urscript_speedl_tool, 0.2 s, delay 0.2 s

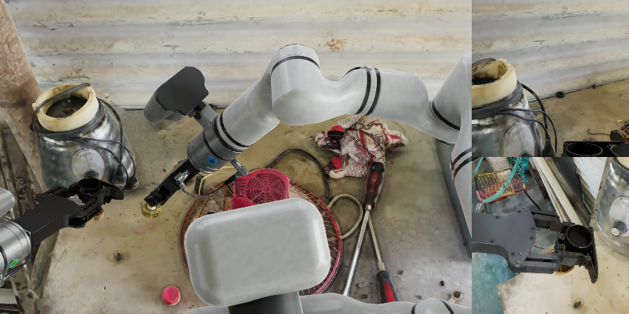R -129 633 468, -60 80 6, 39 23 89, 5. L -243 650 487, 40 41 82, 90 -3 -43, 43. Camera 812, 0 75 66, 100 0 0

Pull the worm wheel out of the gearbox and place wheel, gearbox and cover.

speedl(in_tool([-0.039, -0.033, 0.009, 0.00, -0.06, -0.28]), a=5) # right
rq_move(255) # right
speedl(in_tool([0.085, -0.103, 0.016, 0.15, -0.08, -0.10]), a=5) # left
rq_move(255) # left
